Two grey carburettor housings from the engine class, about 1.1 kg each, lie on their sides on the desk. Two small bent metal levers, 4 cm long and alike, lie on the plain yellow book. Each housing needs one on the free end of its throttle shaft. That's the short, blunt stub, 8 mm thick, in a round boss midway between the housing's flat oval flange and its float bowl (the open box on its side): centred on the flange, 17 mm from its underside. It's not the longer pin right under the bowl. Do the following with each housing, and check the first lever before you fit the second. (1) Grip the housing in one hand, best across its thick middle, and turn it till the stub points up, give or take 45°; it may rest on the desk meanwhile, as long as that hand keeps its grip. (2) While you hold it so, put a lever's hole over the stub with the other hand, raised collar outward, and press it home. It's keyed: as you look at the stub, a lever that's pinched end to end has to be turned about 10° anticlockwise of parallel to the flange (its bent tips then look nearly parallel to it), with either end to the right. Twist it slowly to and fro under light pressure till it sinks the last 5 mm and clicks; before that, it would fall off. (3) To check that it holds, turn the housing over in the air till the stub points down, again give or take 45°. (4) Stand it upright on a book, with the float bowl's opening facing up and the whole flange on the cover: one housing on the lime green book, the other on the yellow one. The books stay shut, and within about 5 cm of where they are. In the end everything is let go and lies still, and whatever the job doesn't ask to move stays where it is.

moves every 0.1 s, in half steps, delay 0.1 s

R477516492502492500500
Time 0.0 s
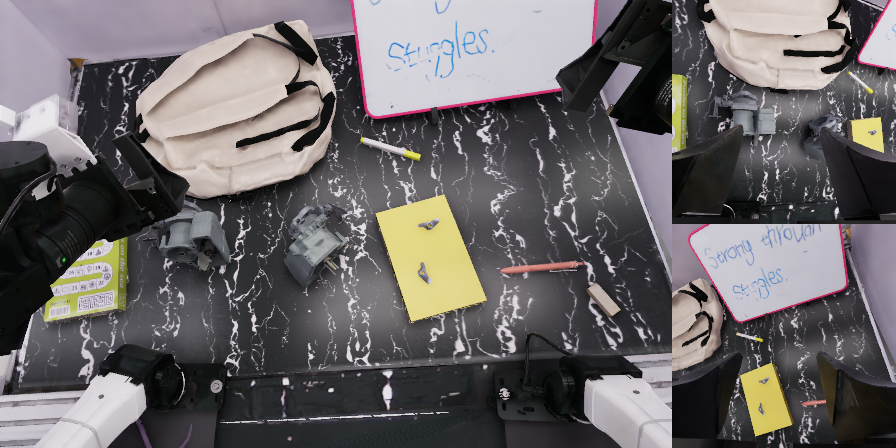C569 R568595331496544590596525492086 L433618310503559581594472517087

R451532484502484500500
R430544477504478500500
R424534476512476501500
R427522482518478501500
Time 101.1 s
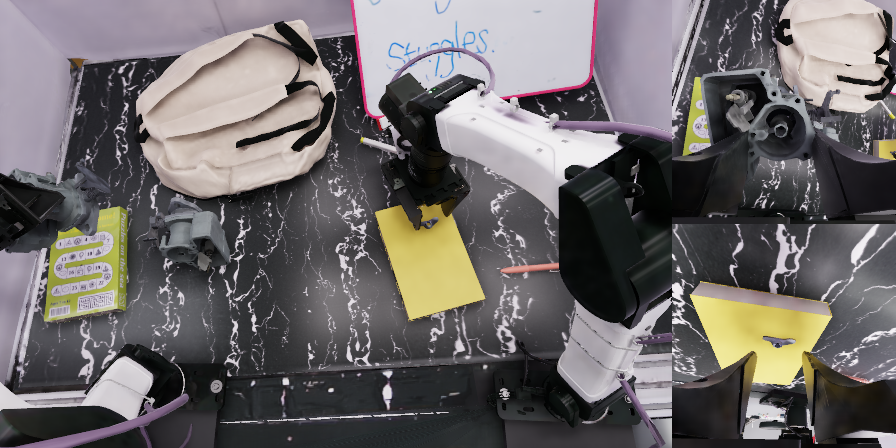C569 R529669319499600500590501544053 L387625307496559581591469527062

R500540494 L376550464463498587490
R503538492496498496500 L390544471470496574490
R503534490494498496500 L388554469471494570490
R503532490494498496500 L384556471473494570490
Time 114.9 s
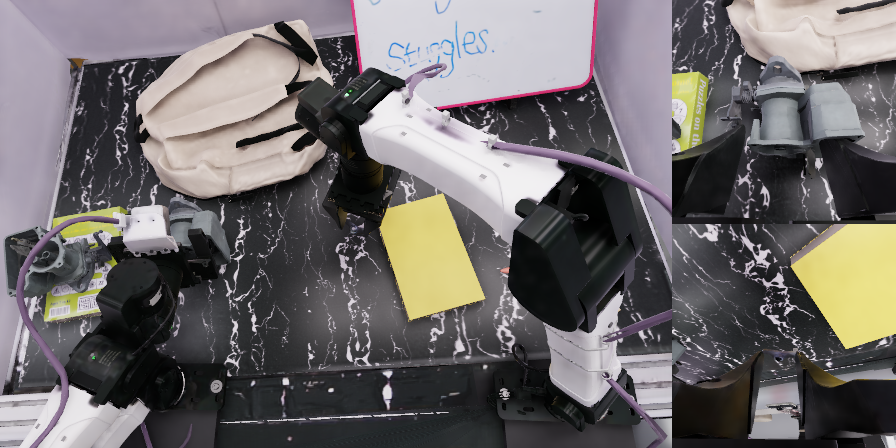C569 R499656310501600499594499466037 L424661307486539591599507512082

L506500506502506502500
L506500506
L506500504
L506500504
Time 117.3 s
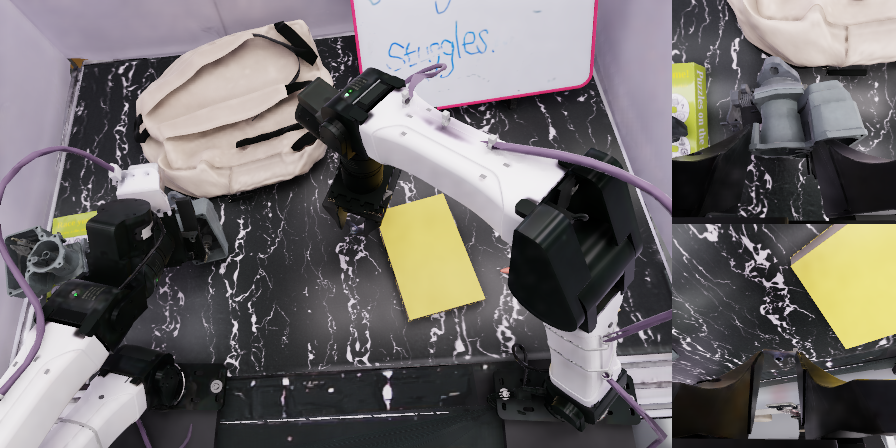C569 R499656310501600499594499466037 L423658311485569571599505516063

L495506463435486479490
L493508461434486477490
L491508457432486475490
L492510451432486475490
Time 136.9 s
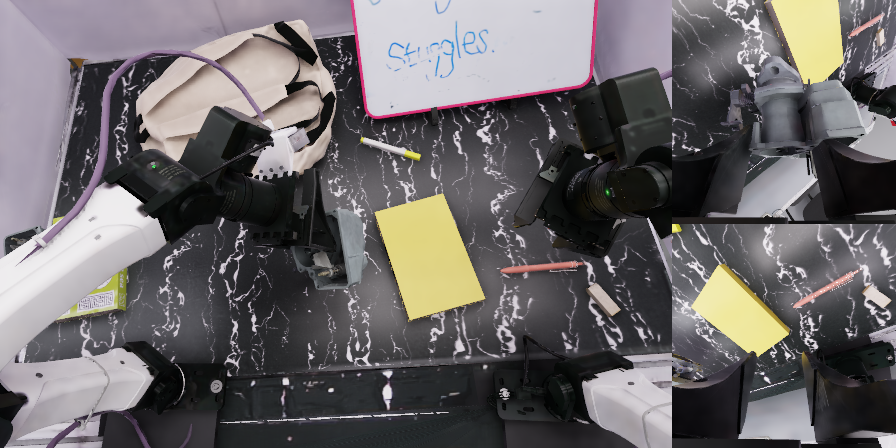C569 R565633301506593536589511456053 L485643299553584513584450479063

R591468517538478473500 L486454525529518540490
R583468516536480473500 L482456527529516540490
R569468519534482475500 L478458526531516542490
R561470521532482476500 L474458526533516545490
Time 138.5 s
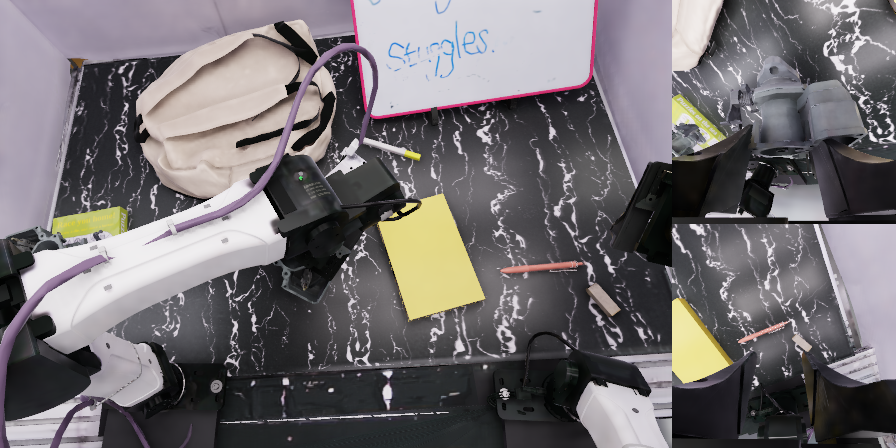C569 R590627298520576562596498471053 L478647299481589541578539451063

R508476525516494495500 L426422545554524576490
R506478523516494497500 L426420545556526581490
R506478523516496497500 L424418544558528585490
R506478523514496497500 L423418542559528589490
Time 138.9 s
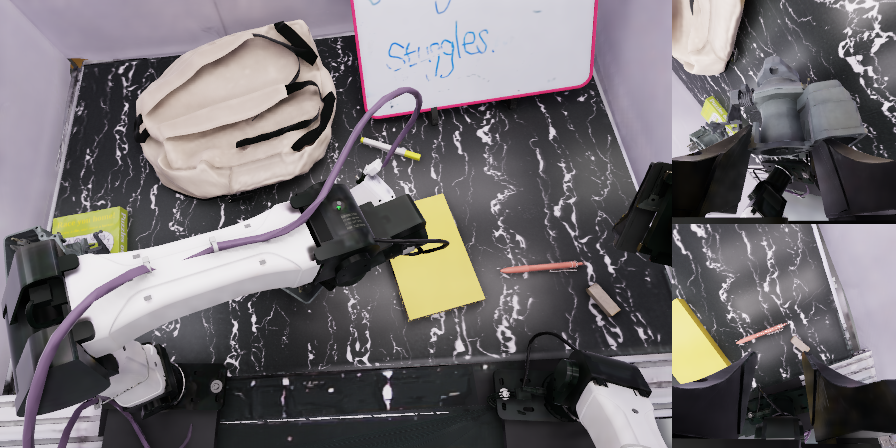C569 R590627299520575563596498472053 L479648300471579554565557450063

R504480520514496497500 L421420540557530589490
R503484516510498497500 L423416540555530590490
R501488510508500499500 L427408543554530584490
R502494504 L434402545552532582490
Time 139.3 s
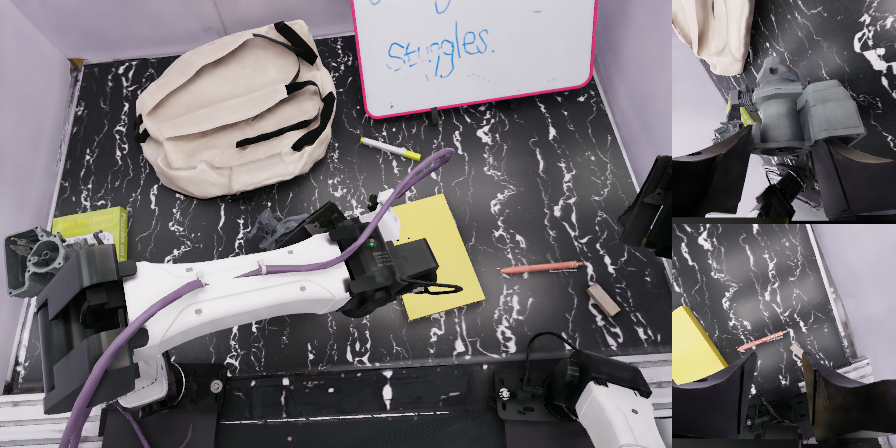C569 R591625301520571567596498473053 L476653298462568562550572452063

L438398545552534582490
L442390546548532578490
L446386548543530571490
L448380548539528565490
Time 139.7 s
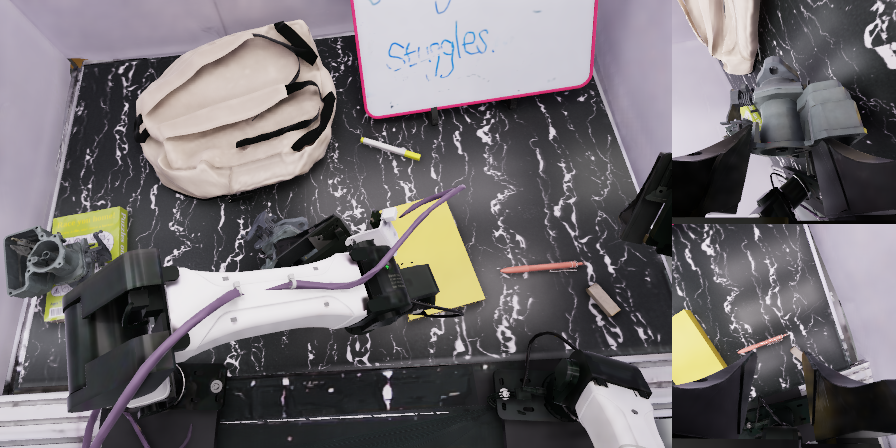C569 R591624302520570568596498474053 L475655297458561567543579456063

L448376548537530565490
L448376548535530565490
L448376548535528565490
L450378546533528563490
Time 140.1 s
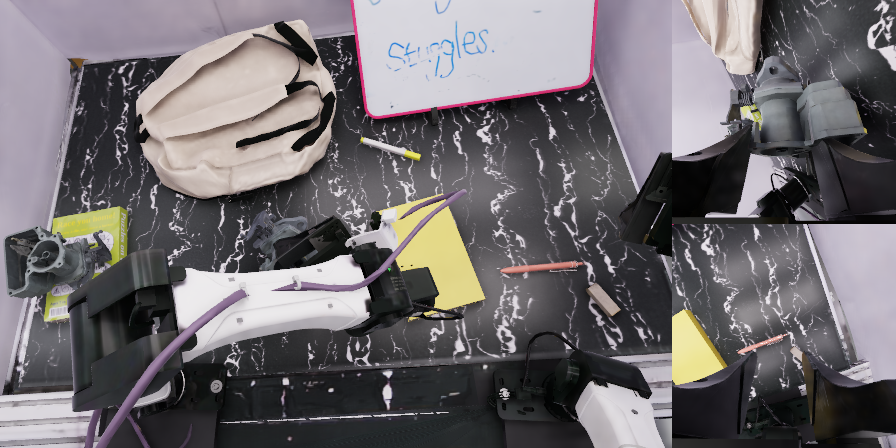C569 R591624301520570568596498473053 L474655298457559569541580457063

L455382543533528561490
L461388539532526555490
L465396535531522546490
L469406534529520540490
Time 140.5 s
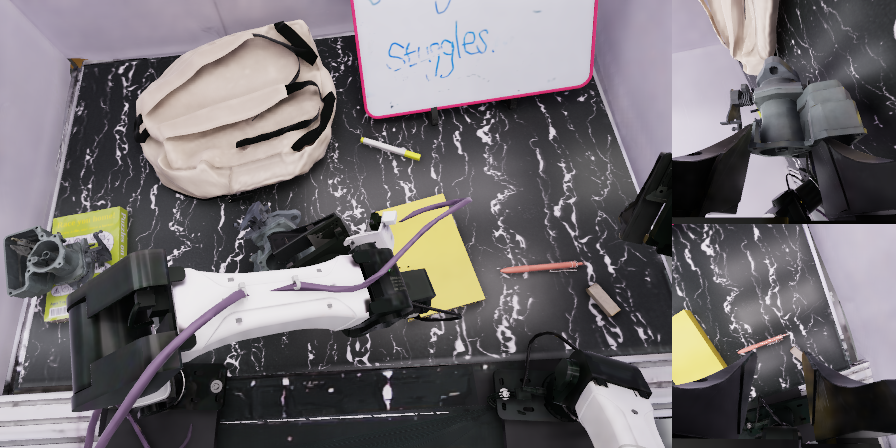C569 R591624301520570568596498473053 L472650300455552572531585457063

L476418530527518536490
L482432527524516532490
L486446523522514528490
L490458521518512523490
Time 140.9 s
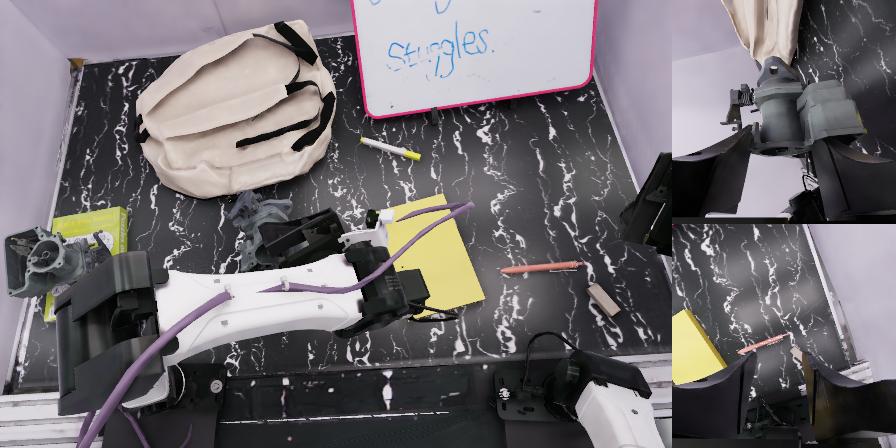C569 R591624301520570568596498473053 L469644301454546576522589460063

L494466520517510517490
L499472516515508513490
L501480512511506509490
L503486510510504507490
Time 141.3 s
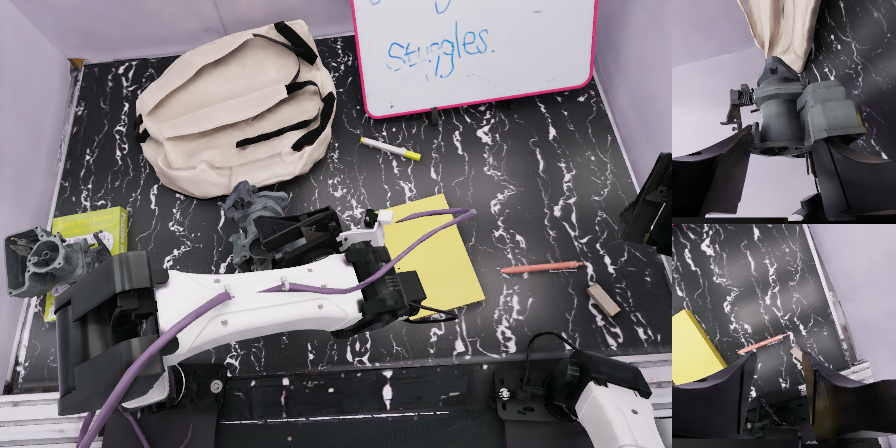C569 R591624301520570568596498473053 L468641302453540579515591463063

L505492510510504503490
L507494511510504501490
L507494511510504501490
L507494511508504501490
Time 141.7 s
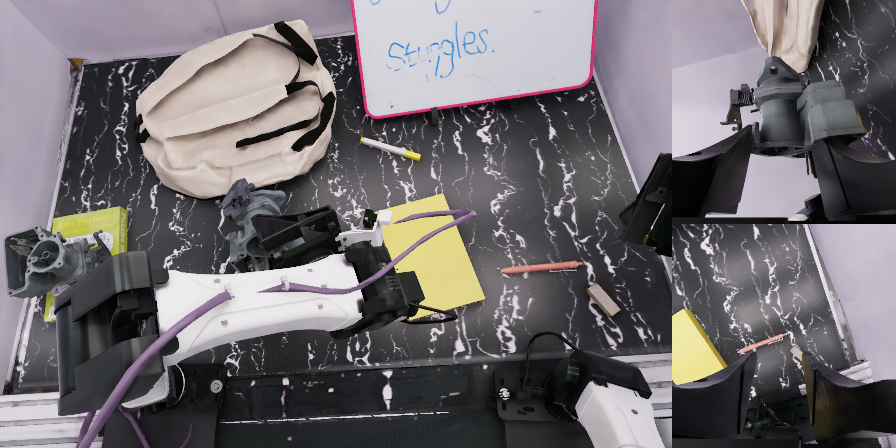C569 R591624301520571568596498473053 L468641302453539579514592463063

L507494511508504501490
L515498507503494488490
L524502504496484476490
L534504501489476463490
L533512492481468456490
L527522484473464454490
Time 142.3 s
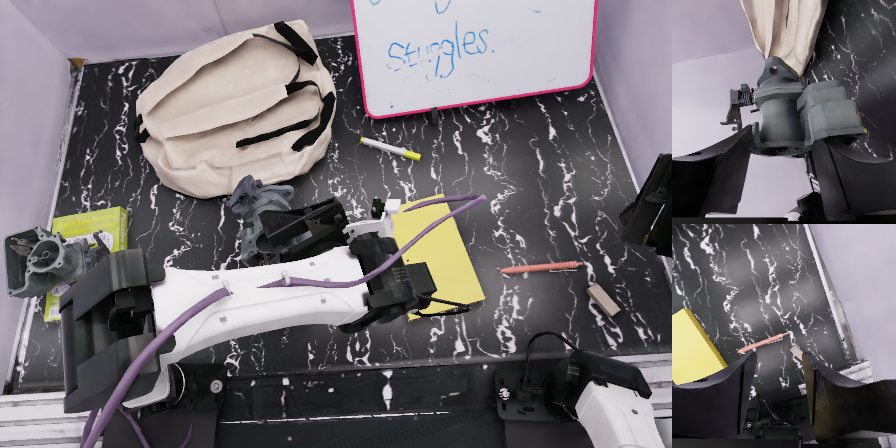C569 R591624301520571568596498473053 L473638304455545577529589465063

L524530478467462455490
L528532474463462455490
L534530473463462453490
L540528471464462449490
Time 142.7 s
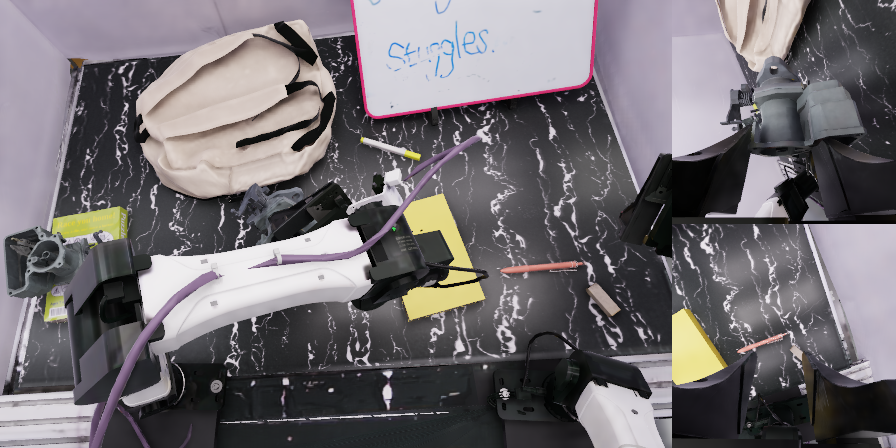C569 R591624301520571568596498473053 L477640303455561565551577463063

L544524469464462447490
L550522470464462447490
L556520470464462445490
L564518471462460441490
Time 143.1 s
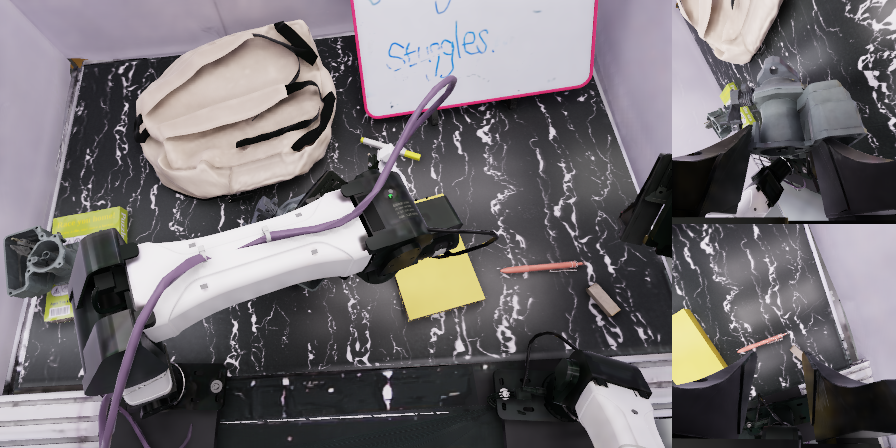C569 R591624301520571568596498473053 L482640302460575553570562465063

L571518469463460439490
L579512468461460437490
L587508469463460433490
L595504467461458431490
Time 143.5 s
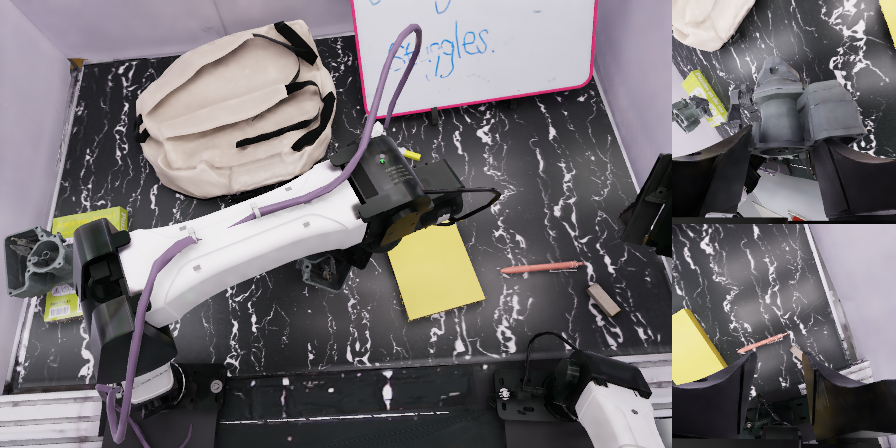C569 R591624301520571568596498473053 L487640301467586540584545472063

L603502468461456427490
L613496471460456425490
L620490473460454423490
L630484474460454421490
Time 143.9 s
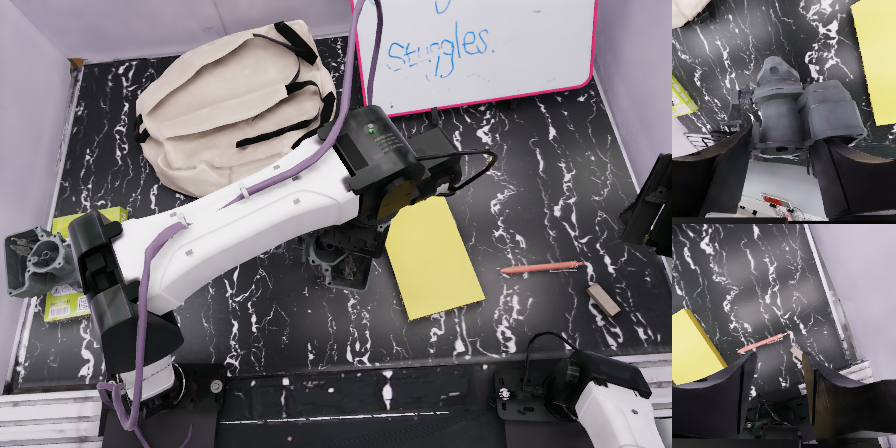C569 R591624301520571568596498473053 L492640300476593527594529484063

L636478474458454417490
L642470475458452415490
L648464475456452414490
L658456480455450412490
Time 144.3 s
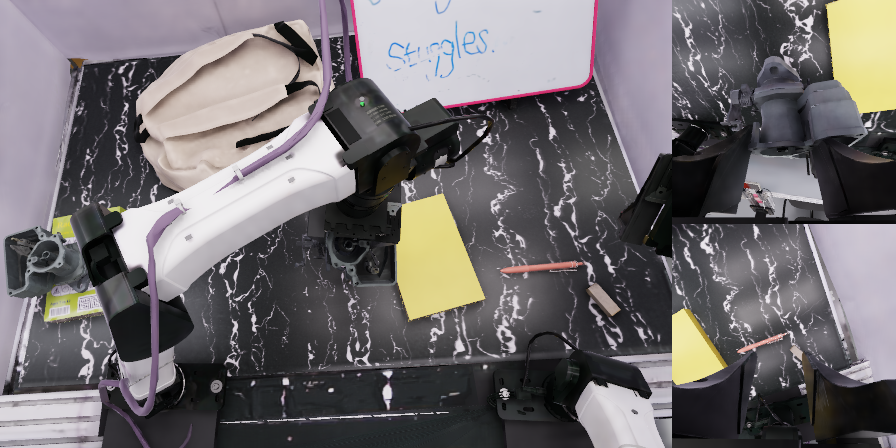C569 R591624301520571568596498473053 L498639299487598515599513501063

L644460481460462421490
L646454481458462419490
L652448482456460418490
L644446483462466423490
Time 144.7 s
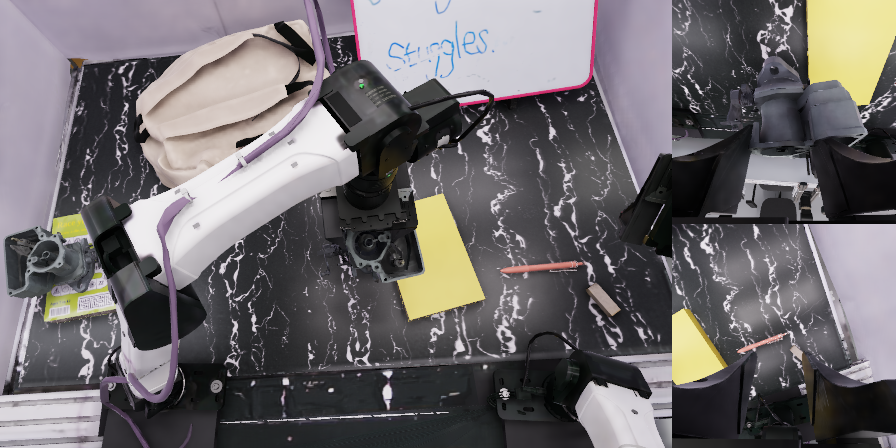C569 R591624301520571568596498473053 L504638299495600507599504517063

L656440486458462417490
L642442483464472423490
L654436486458466419490
L645436487464474421490
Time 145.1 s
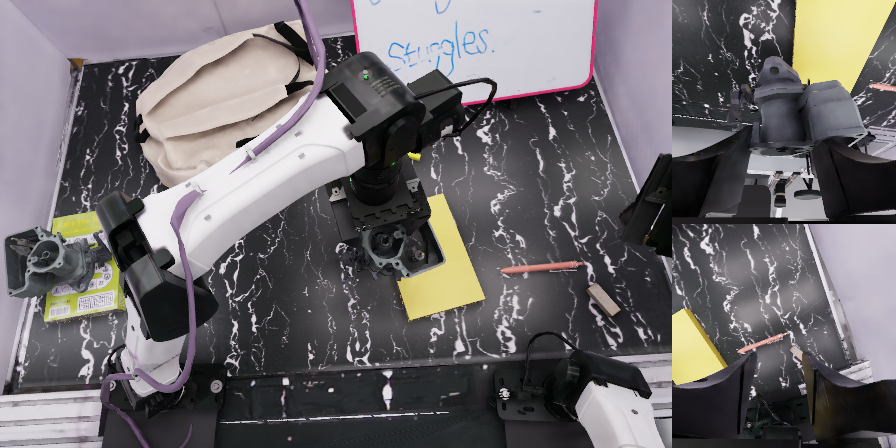C569 R591624301520571568596498473053 L509638299501600502595499530063

L635434486468480423490
L645430487462474421490
L639428487464478421490
L637428486466482421490
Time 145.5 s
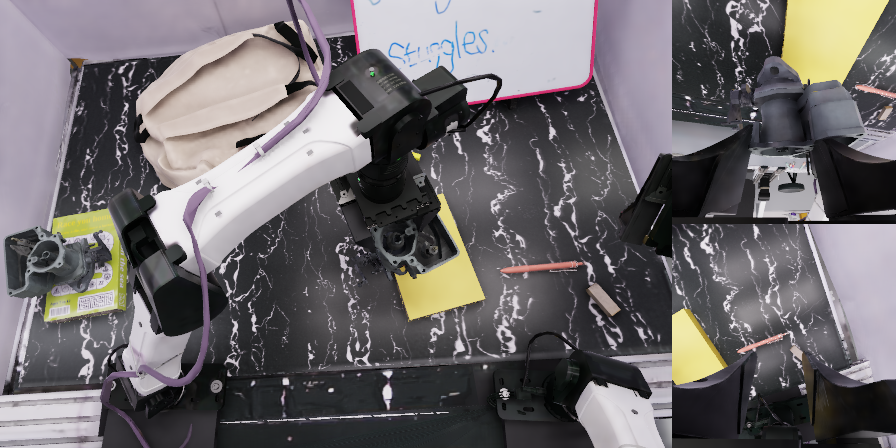C569 R591624301520571568596498473053 L513639300504600498592497540063

L651430490460476419490
L647426489464480419490
L641426489466484421490
L629422486470490423490
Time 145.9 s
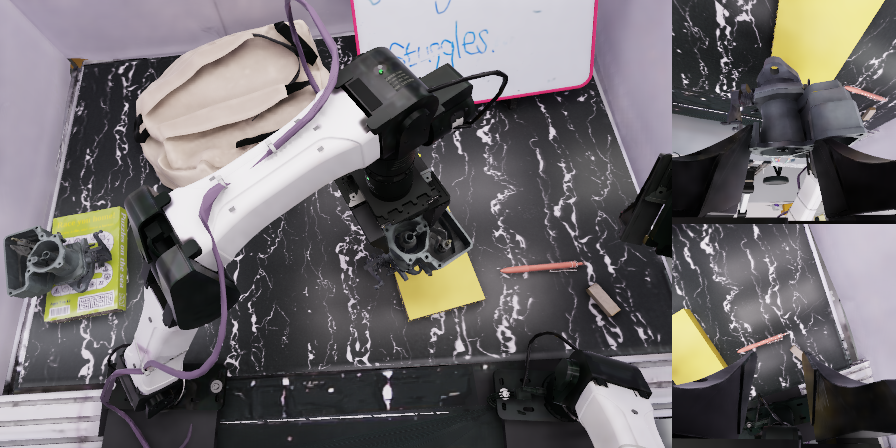C569 R591624301520571568596498473053 L517641300507600495588496548063

L621416485474494424490
L620412483474494422490
L618414481474496424490
L640416485464486419490
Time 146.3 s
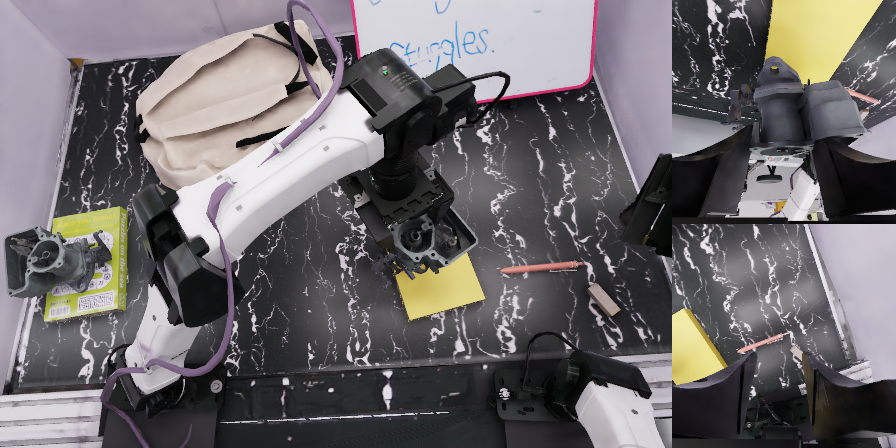C569 R591624301520571568596498473053 L518641301509599494586495551063

L636418484468488421490
L628426480470494425490
L638456480463492431490
L652472484455486430490
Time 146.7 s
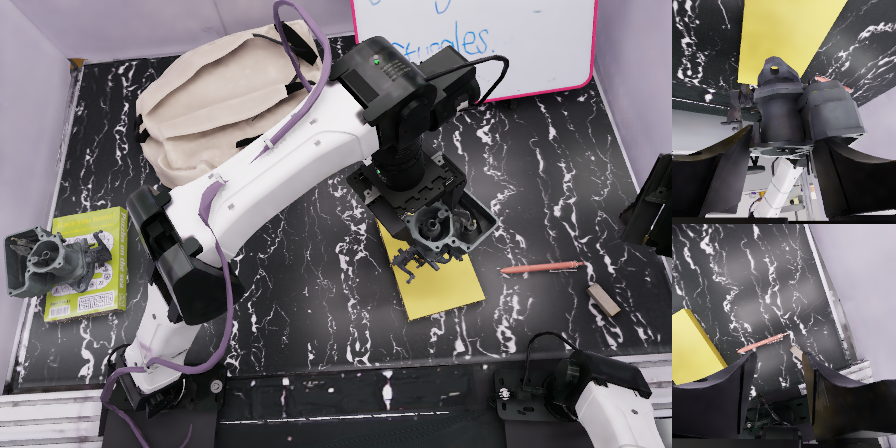C569 R591624301520571568596498473053 L524636303520598495580487559063

L646472481457490433490
L644466481461494431490
L628462478467500433490
L618460473469504431490
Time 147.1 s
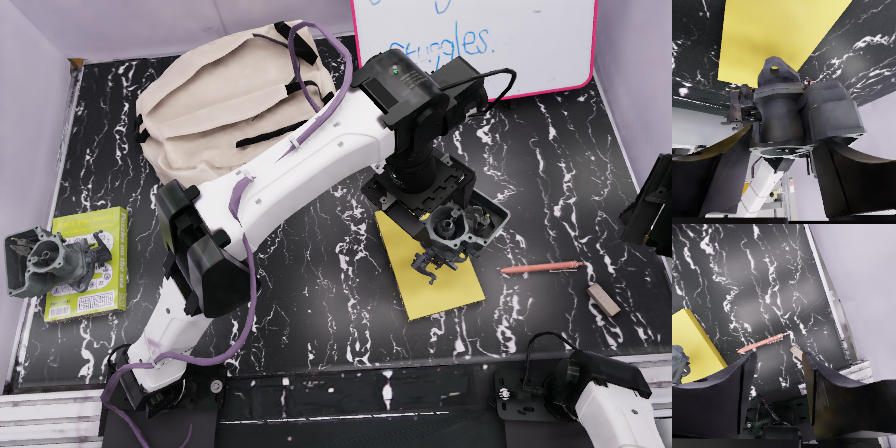C569 R591624301520571568596498473053 L530643305522597491572491569063

L611462468471508434490
L603472464471512436490
L595466463473512438490
L595458463475514438490
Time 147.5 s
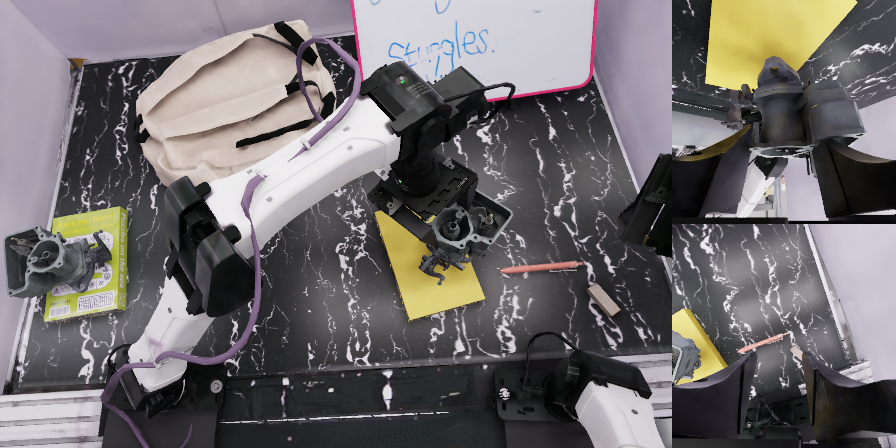C569 R591624301520571568596498473053 L532649305522597489569492572063

L595448465477514436490
L595440465479514434490
L581460468480512444490
L569470467481512454490
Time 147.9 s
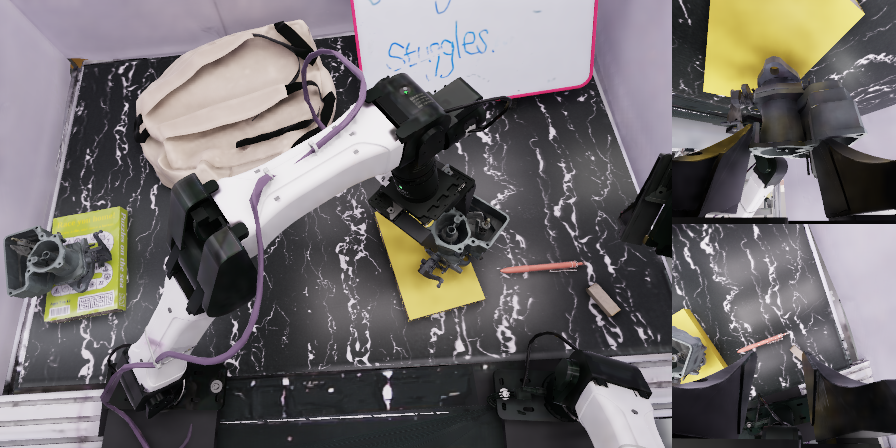C569 R591624301520571568596498473053 L532654305522597489569493572063

L565464469483512457490
L562466473485512459490
L558472472483512461490
L556478470483512463490
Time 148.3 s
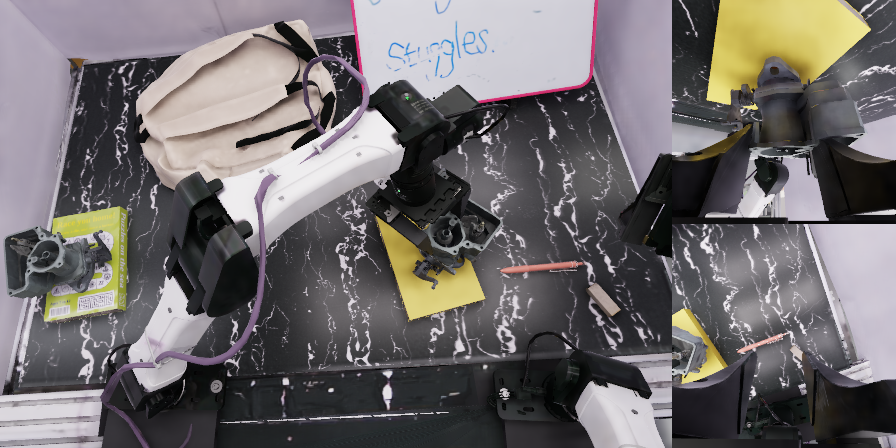C569 R591624301520571568596498473053 L531655306518598490569494572063

L555482466481510464490
L555484466481510464490
L557484466479510464490
L559482466479510464490
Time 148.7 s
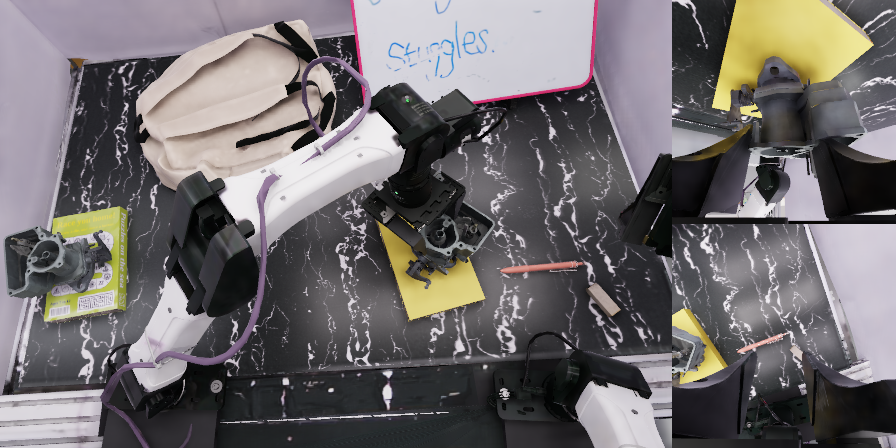C569 R591624301520571568596498473053 L529657306515598491569496572063

L557488466481510466490
L555492468481510466490
L555492468481510466490
L555490468481510466490
L555490468481510466490
L555490466481510466490
L555492468481510466490
L555492468481510466490
L553490468480510468490
L552490470480510468490
L548486474482508471490
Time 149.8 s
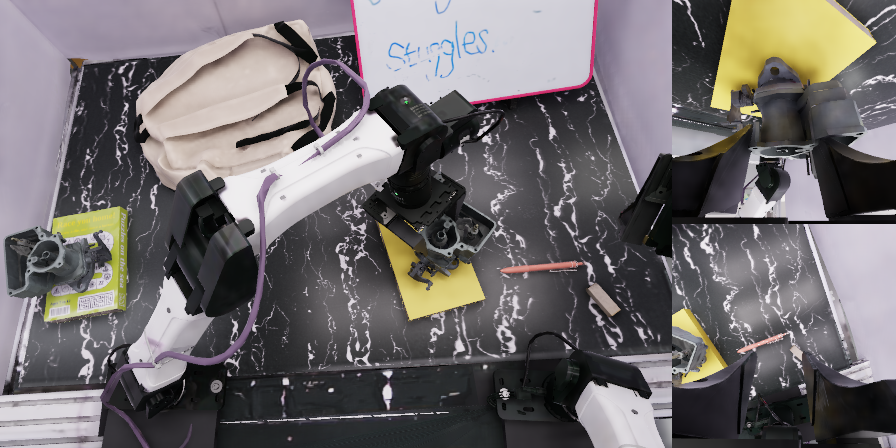C569 R591624301520571568596498473053 L530658305517598490570495571063

L544486475484506475490
L542486475484506475490
L542486477484506477490
L540486479486504477490
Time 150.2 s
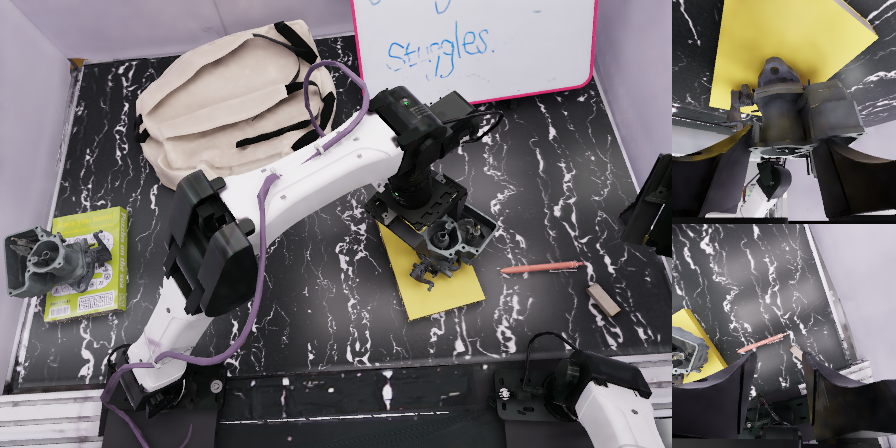C569 R591624301520571568596498473053 L530658305520597488570495571063

L535484483488504479490
L531486484487502481490
L527486488489502485490
L521486488491502487490
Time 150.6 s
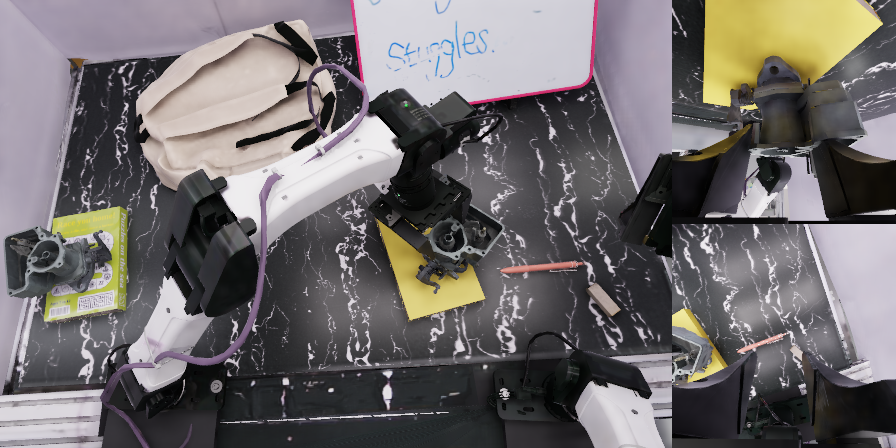C569 R591624301520571568596498473053 L533658304524596486571492570063

L515488487491502491490
L511488489492502493490
L505490490494500496490
L503490492
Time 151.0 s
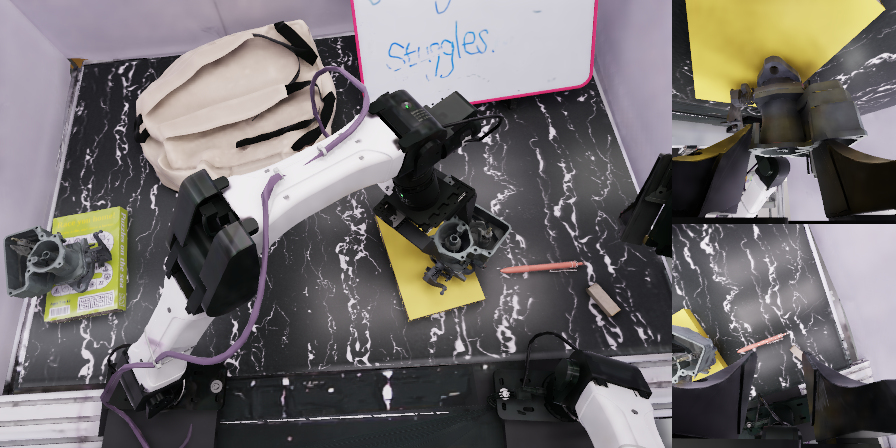C569 R591624301520571568596498473053 L535657303528595483571492570063

L500490496
L500492498
L498492500
L498492502
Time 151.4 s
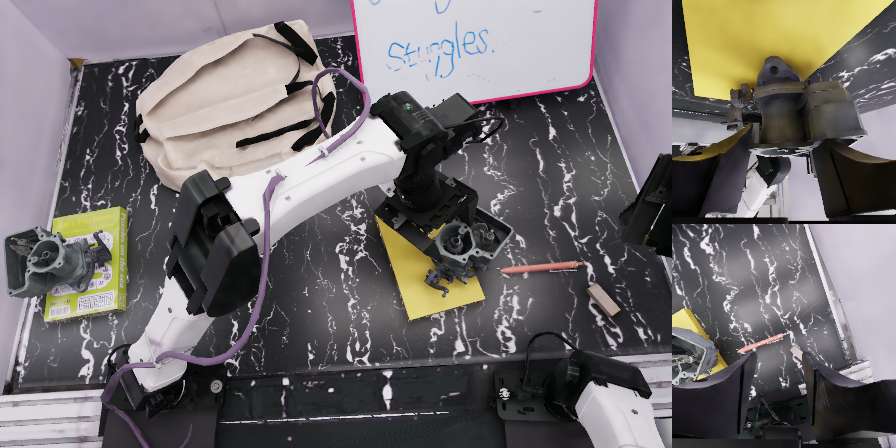C569 R591624301520571568596498473053 L535657302528594482571492570063

L498492502
L488486501500500506490
L476480500501500510490
L464480499503500514490
L458486501505500516490
L454490504507500519490
L451490508511500519490
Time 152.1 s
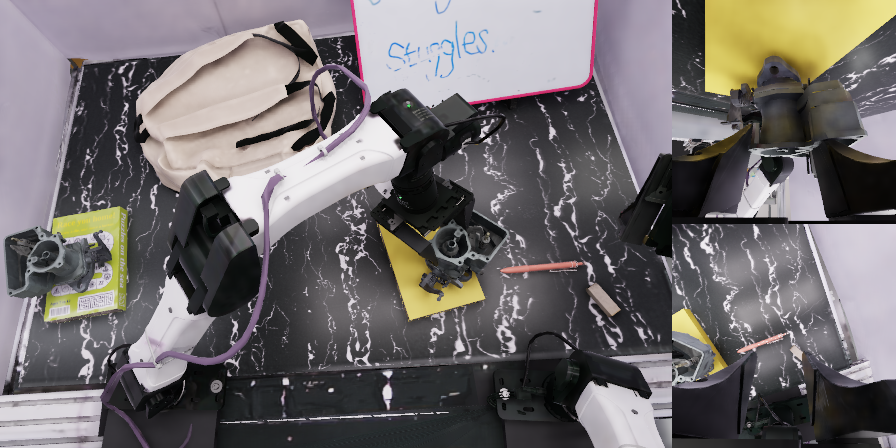C569 R591624301520571568596498473053 L532657301524595479571498570063

L455496509513502517490
L459502511513502515490
L459508509511502515490
L459510507511502515490
